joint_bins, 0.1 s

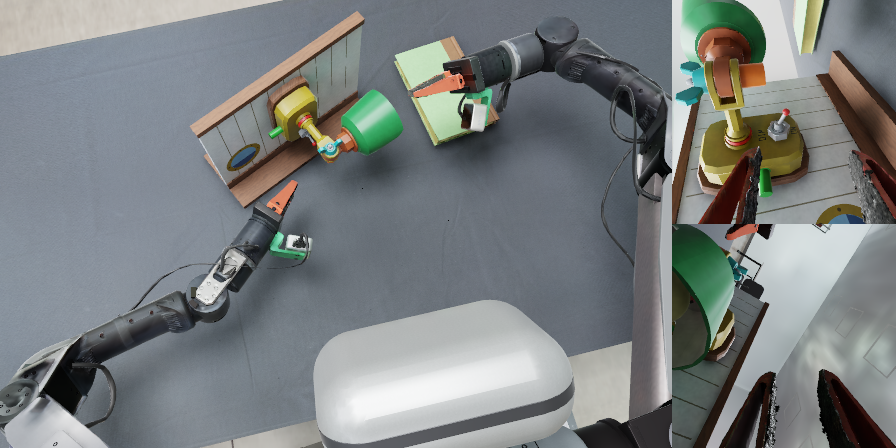R joints 28 146 -123 88 -74 135, 538 -162 288, -12 99 -1, -51 -6 86, 20. L joints -5 135 -63 122 30 4, 477 72 145, 68 -70 -19, -7 21 -98, 45. Camera 164 69 1029, 26 -7 -96, -25 -97 0

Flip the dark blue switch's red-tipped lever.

done
